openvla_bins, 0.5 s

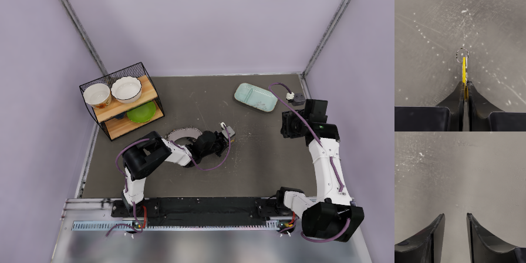R 359 -6 875, -8 -18 98, 99 -15 5, 28. L 143 57 1012, 79 -26 56, 54 73 -43, 4. Camera 960, -3 -49 -87

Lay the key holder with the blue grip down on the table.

128 128 128 128 128 128 81 129 133 137 128 128 128 0
